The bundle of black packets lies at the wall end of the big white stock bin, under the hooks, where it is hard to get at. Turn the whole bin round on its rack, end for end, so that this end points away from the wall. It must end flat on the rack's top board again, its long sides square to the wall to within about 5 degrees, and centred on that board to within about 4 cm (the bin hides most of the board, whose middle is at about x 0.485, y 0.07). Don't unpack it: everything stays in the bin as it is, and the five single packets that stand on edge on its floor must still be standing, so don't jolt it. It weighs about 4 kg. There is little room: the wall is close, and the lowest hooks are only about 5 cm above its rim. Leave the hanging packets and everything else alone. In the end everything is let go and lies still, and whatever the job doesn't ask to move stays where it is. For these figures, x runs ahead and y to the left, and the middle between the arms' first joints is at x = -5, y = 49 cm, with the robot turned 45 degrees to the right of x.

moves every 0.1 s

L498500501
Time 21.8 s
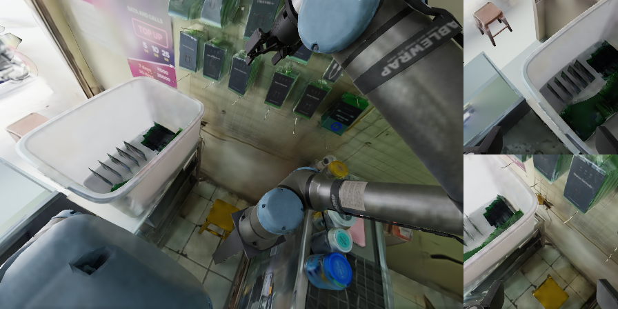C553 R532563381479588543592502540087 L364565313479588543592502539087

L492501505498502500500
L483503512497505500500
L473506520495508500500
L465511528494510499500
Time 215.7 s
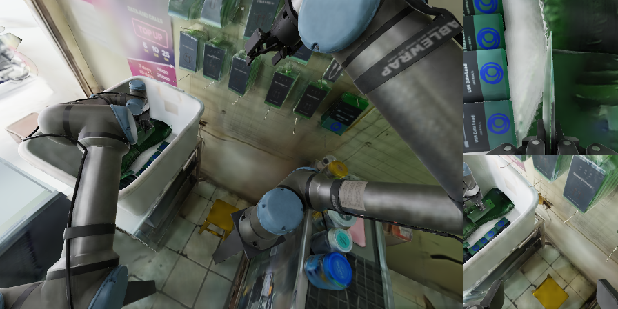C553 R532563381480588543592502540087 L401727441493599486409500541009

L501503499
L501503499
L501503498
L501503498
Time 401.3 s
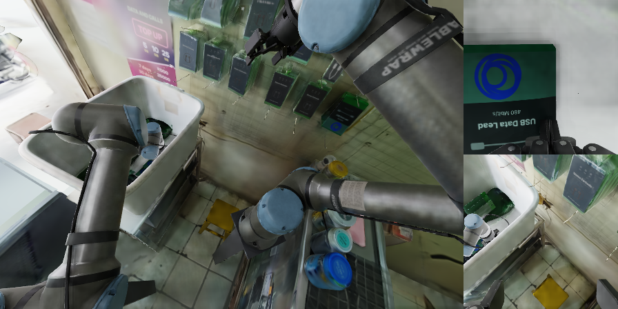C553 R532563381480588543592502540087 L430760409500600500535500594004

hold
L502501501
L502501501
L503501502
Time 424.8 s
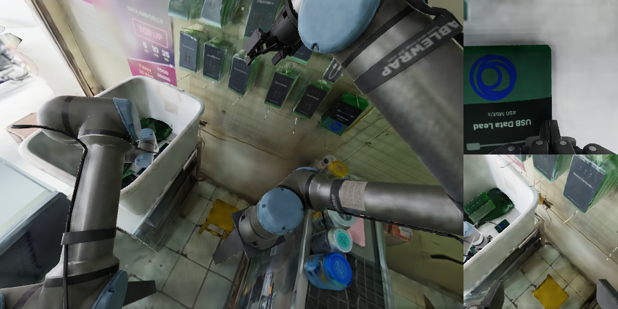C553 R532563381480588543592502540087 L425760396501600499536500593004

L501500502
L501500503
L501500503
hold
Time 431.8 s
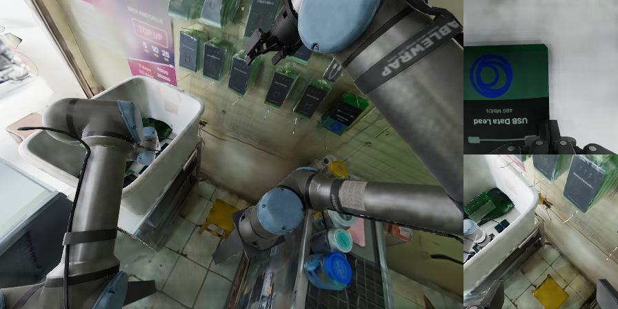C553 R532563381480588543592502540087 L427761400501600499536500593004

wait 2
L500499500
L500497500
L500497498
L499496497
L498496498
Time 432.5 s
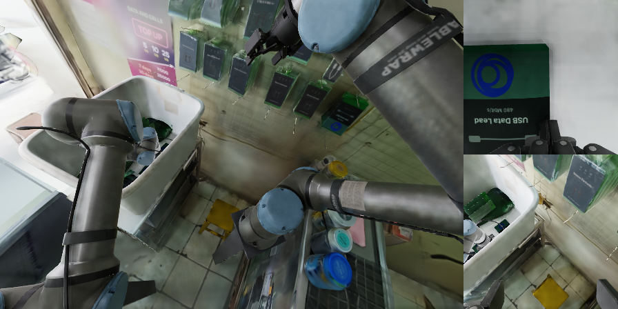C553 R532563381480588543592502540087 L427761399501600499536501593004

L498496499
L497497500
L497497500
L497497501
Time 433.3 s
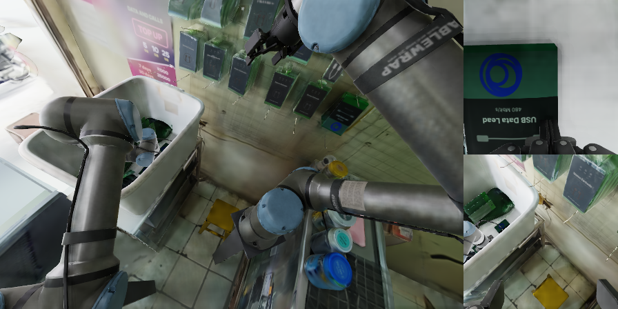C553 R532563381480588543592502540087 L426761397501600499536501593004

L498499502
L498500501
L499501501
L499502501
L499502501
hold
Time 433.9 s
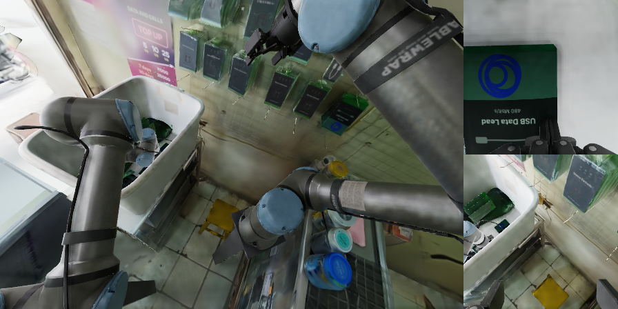C553 R532563381480588543592502540087 L426761398501600499536500593004

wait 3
L499501501
L500501502
L501501504
L502501505
L503501506500501500496
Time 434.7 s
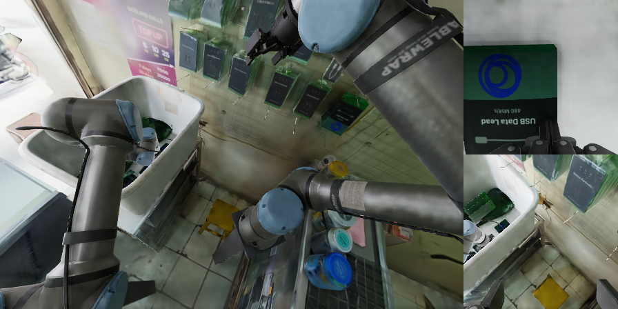C553 R532563381480588543592502540087 L426761399501600500536500593004

L503501507500502500514
L504501507
L504501507
L503502505500501500489
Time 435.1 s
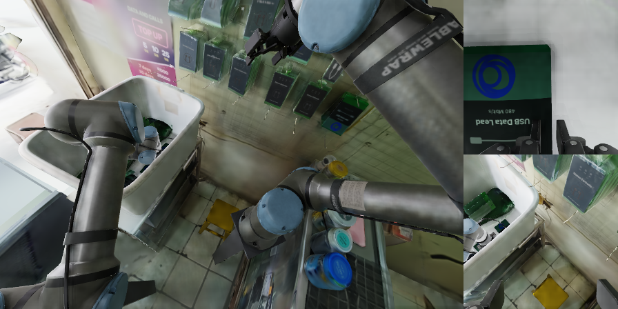C553 R532563381480588543592502540087 L427761402500600500538500593018

L503501506500502500486
L502501505500502500487
L503501505500501500494
L502501504500501500494
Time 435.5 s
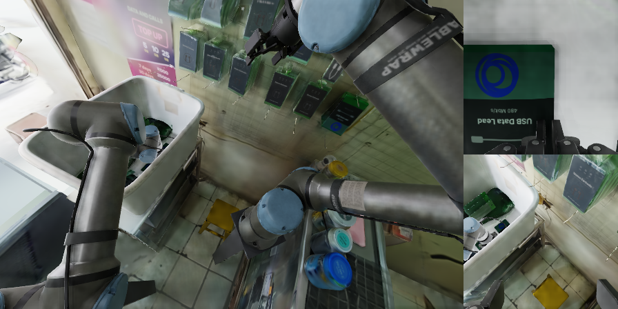C553 R532563381480588543592502540087 L428761404500600500539500592010

L502501504500501500494
L502501503
L502501503
L502501503
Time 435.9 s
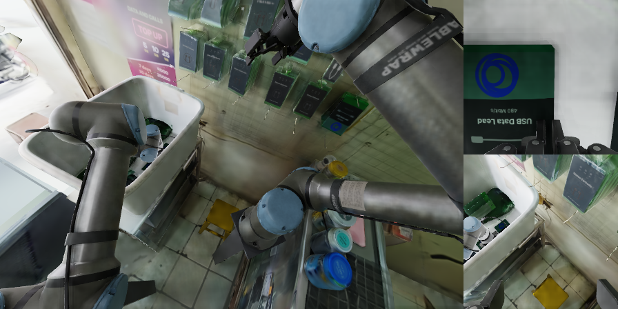C553 R532563381480588543592502540087 L429761406500600500540500592010

L501501502500501500490
L501501502
hold
L501501502
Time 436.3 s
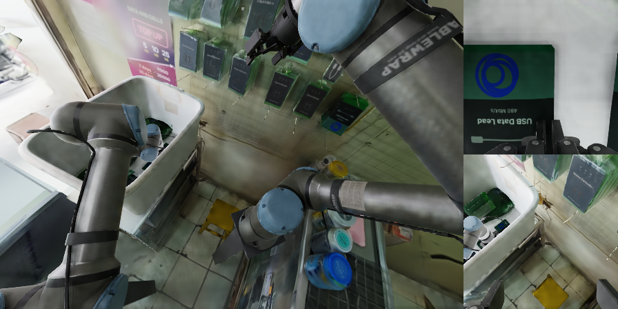C553 R532563381480588543592502540087 L429761406500600500541500591010

L501501501
L501501502
L501501502500501500490
L502501502
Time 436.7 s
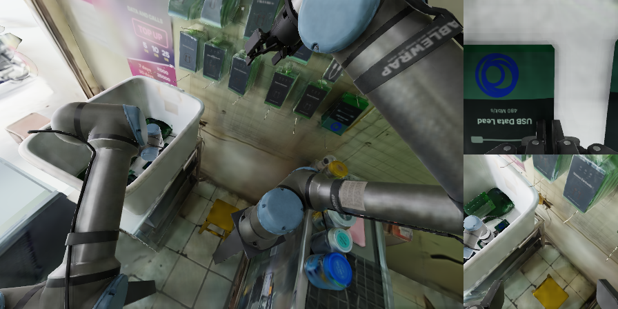C553 R532563381480588543592502540087 L430761407500600500541500591010

L502501502
hold
L501501501
L501501501
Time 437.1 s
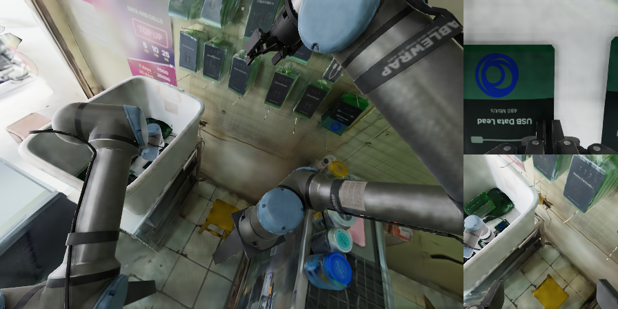C553 R532563381480588543592502540087 L430761408500600500541500591010

L501501502
hold
hold
hold
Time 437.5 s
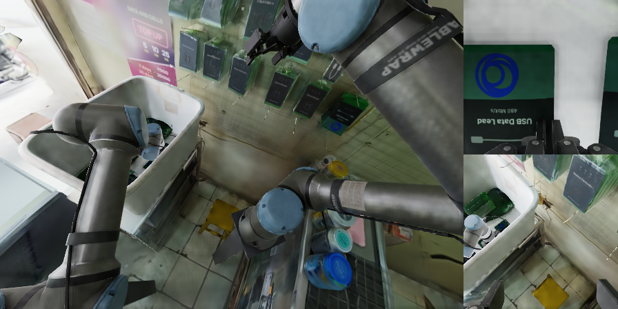C553 R532563381480588543592502540087 L430761408500600500541500591010

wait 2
L500499499
L500497499
L500495499
L500493500
L500491503
L500491504
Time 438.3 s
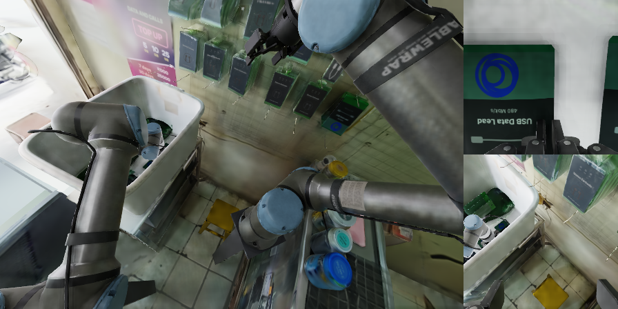C553 R532563381480588543592502540087 L430760408501600500541500591010

L501493508
L502494511
L502495513
L502498510
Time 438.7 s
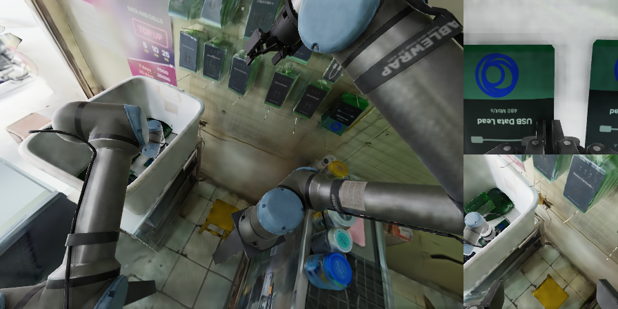C553 R532563381480588543592502540087 L431758411500600500541500591010

L501499507
L501500506
L501501506
L501501507
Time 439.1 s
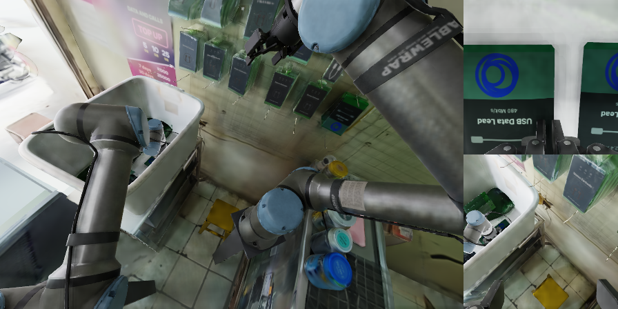C553 R532563381480588543592502540087 L431758414500600500541500591010

L501501506
L500501505
L501501505
L501501505
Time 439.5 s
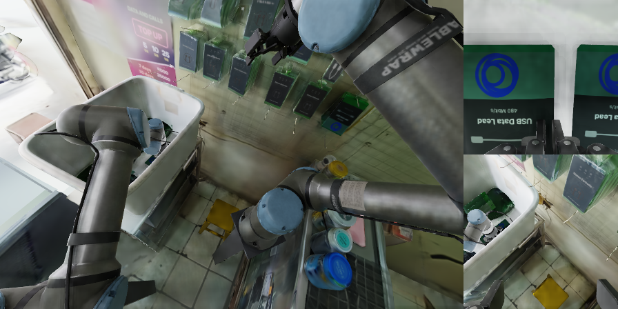C553 R532563381480588543592502540087 L432759415500600500541500591010

L501500504
L500501503
L500502502
L500503502
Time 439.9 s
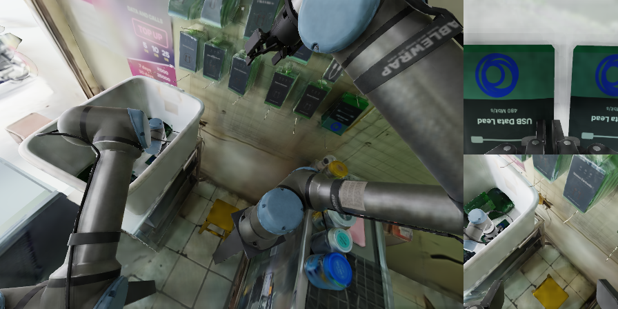C553 R532563381480588543592502540087 L432759416500600500541500591010

L500503501
L500502501
L500502501
L500502502
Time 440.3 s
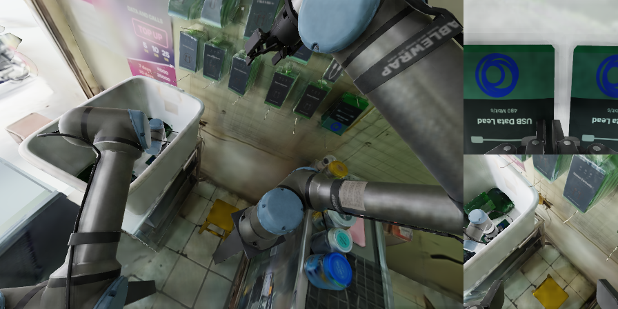C553 R532563381480588543592502540087 L432760416500600500541500591010

L500502501
L500502501
L500502501
L500503501
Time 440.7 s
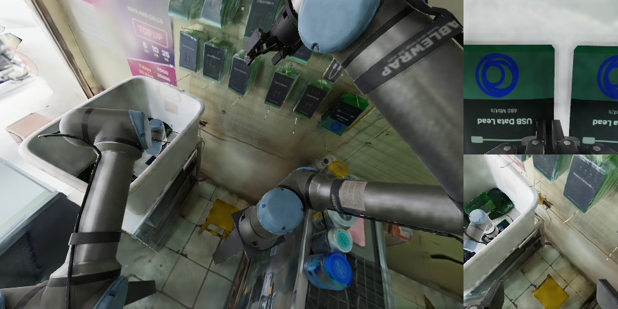C553 R532563381480588543592502540087 L432761417500600500541500591010

L500503501
L500503500
L500502499
L500502499
L500502499
L500502499
L500502498
L500502498
L500502498
L500502498
L500502498
L500502498
L500502498
L500502498
L500502498
L500500498
L500498498
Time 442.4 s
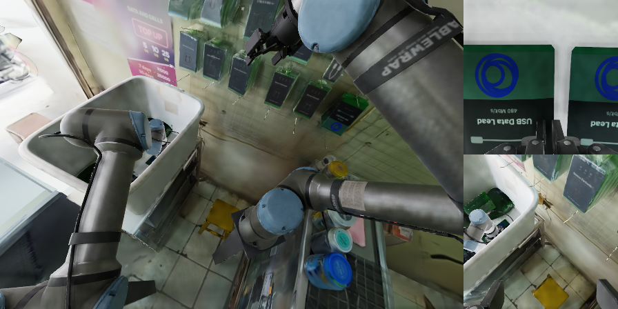C553 R532563381480588543592502540087 L432761417500600500541499591010

L500497496
L499497495
L498497494
L497497494
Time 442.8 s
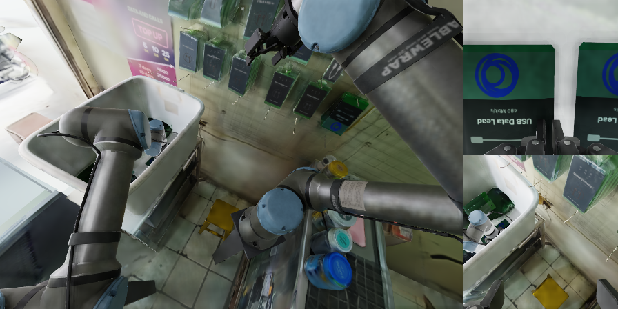C553 R532563381480588543592502540087 L432761415500600500542500591010

L497498494
L497497495
L497497496
L497497496
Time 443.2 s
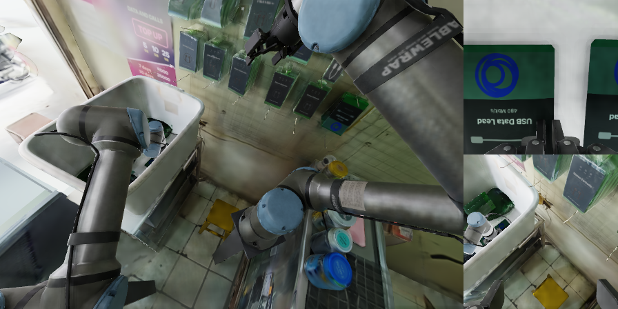C553 R532563381480588543592502540087 L431761412500600500542500591010

L497498498
L497497498
L497497498
L498497497
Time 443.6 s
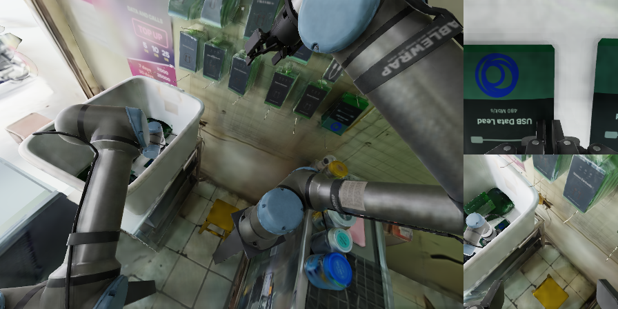C553 R532563381480588543592502540087 L431761411500600500542500591010

L498497499
L498497499
L497497499
L497497499
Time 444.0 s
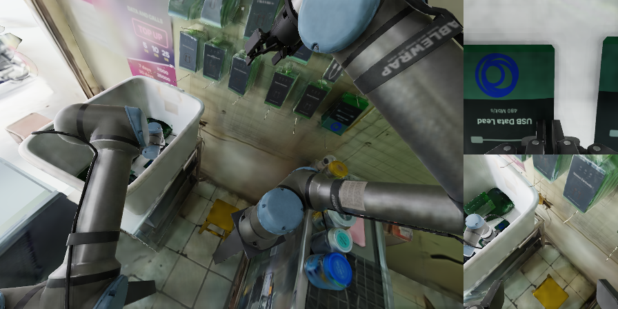C553 R532563381480588543592502540087 L431761409501600500542500591010

L498497500
L498497500
L498498500
L498498499
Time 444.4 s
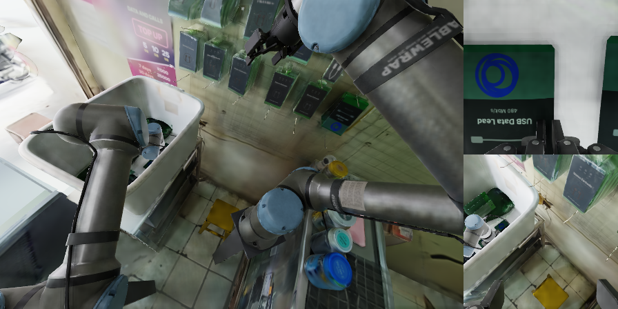C553 R532563381480588543592502540087 L431761409501600500542500591010

L498498499
L498498498
L498498499
L498499500
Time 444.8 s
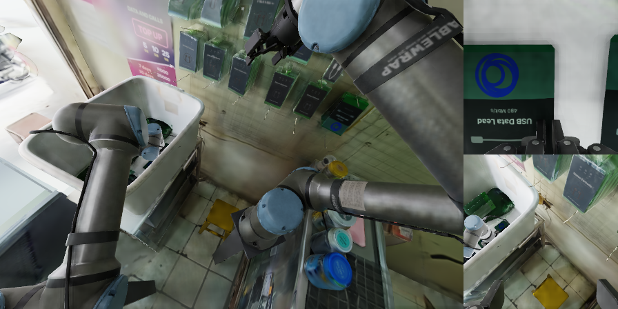C553 R532563381480588543592502540087 L430761408500600500542500591010

L498499501
L498499502
L498499502
L498499501
hold
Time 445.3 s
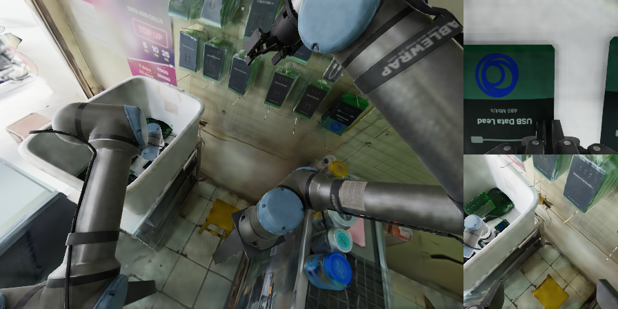C553 R532563381480588543592502540087 L430761408500600500542500591010

L500500500500501500514
L500500501500501500508
L500500501500501500508
hold
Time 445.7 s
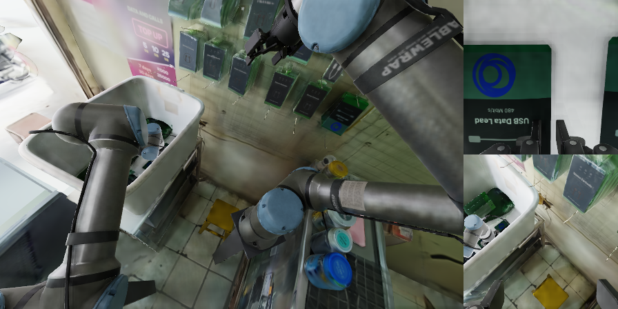C553 R532563381480588543592502540087 L430761408501600500542500591017

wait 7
L500499499
hold
L500497500
L500495501
L500492501
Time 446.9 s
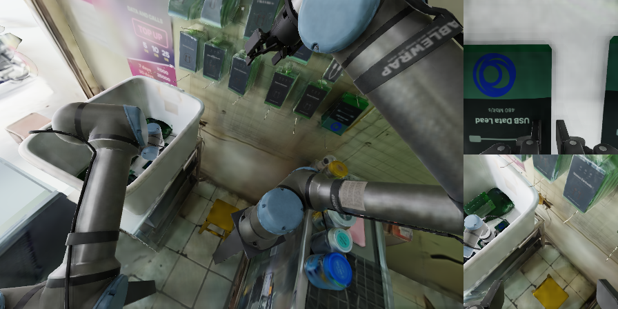C553 R532563381480588543592502540087 L430761408501600500542500591017

L500489501
L500491501
L500494502
L500497502
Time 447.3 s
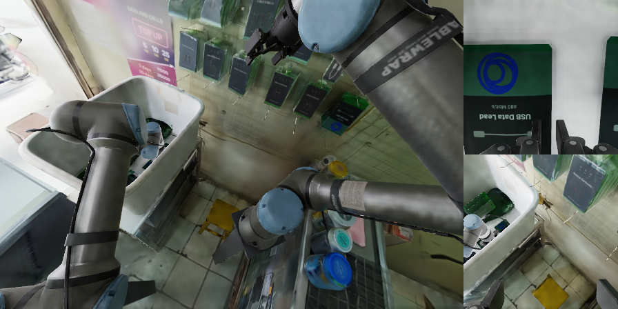C553 R532563381480588543592502540087 L430759408501600499542500591017

L500497502
L500497502
L500497502
L500498502
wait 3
L500498503
L501497506
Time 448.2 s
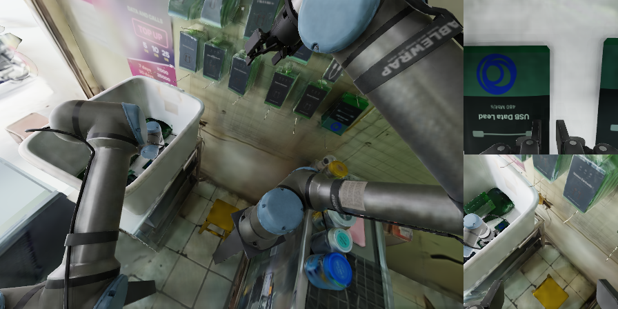C553 R532563381480588543592502540087 L430758409501600500542500591017

L502498509
L502499510
L502502509
L502504506
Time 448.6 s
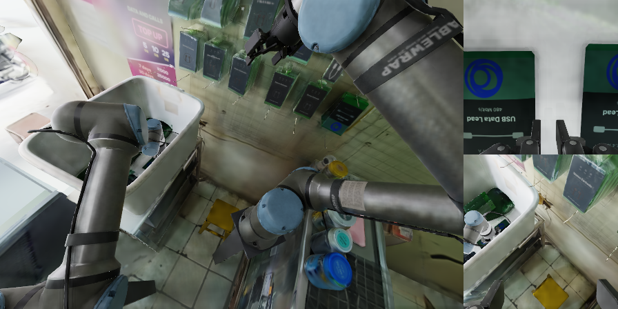C553 R532563381480588543592502540087 L431757413500600500542499591017

L502504504
L501504503
L501505502
L501505503
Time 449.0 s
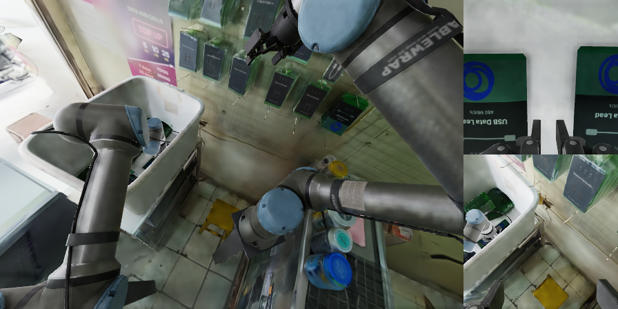C553 R532563381480588543592502540087 L431757415500600500542499591017

L501505502
L501505502
L501504500
L501505499
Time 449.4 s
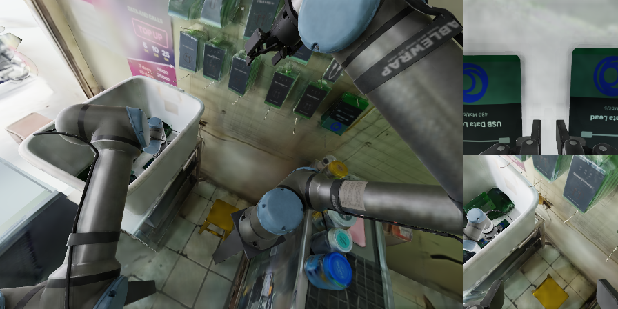C553 R532563381480588543592502540087 L431758416500600500542499591017

L501506498
L501507498
L501506498
L500506498
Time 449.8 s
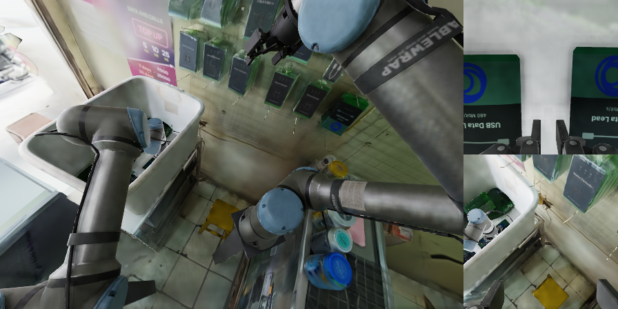C553 R532563381480588543592502540087 L431759416500600500542500591017

L500506498
L500506498
L500505498
L500505498
